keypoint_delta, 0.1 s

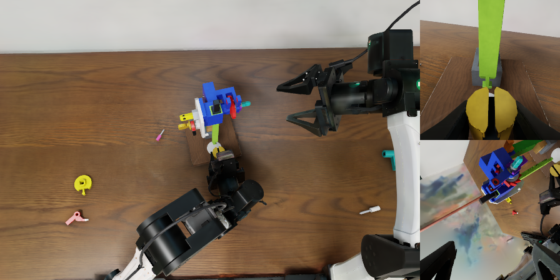R 155 559 305, -81 54 22, 39 78 -49, 69. L 29 871 309, -22 22 95, 97 -5 24, 36. Camera 932, 0 93 38, 100 0 0

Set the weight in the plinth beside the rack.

R500500500499496502502503498 L499501501464504491534500508
